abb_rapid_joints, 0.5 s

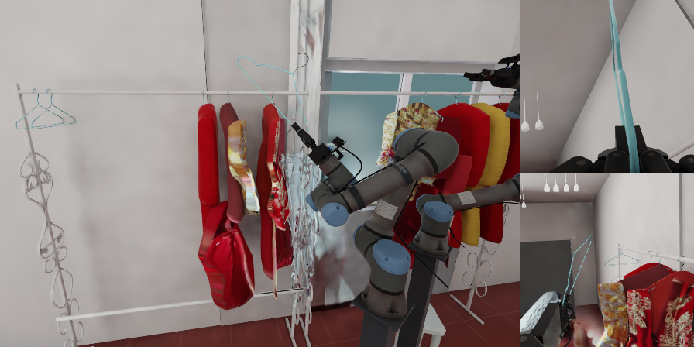R joints -63 -24 -86 -61 111 4, -5 -327 1899, 66 74 14, 75 -66 -3, 87. L joints -40 -73 -136 78 72 -2, 368 387 1691, 64 30 71, 59 -77 -22, 5. Camera -255 1110 1781, 72 -63 -28, -66 -75 0
T_ROB_R: MoveAbsJ [-63.0,-23.8,-86.1,-61.3,110.9,4.2], vmax, fine, tool0;
T_ROB_R: g_MoveTo 87.5;
T_ROB_L: MoveAbsJ [-40.0,-73.5,-136.0,77.6,72.4,-1.7], vmax, fine, tool0;
T_ROB_L: g_MoveTo 4.7;

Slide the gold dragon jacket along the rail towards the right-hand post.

T_ROB_L: MoveAbsJ [-58.7,-74.7,-136.6,74.9,77.9,-3.8], vmax, fine, tool0;
T_ROB_L: g_MoveTo 0.1;
